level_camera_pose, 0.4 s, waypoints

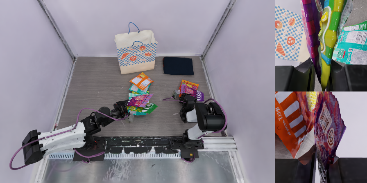R 381 903 483, 34 36 87, 21 -93 30, 11. L -69 762 363, 77 19 61, 24 80 -55, 15. Camera 972, -2 87 50, 100 2 0
R595726371534536587521407530011 L483690341577519561524580445015

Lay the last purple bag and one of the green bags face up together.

R594725368534535587522407529085 L473693348565524572527582449000
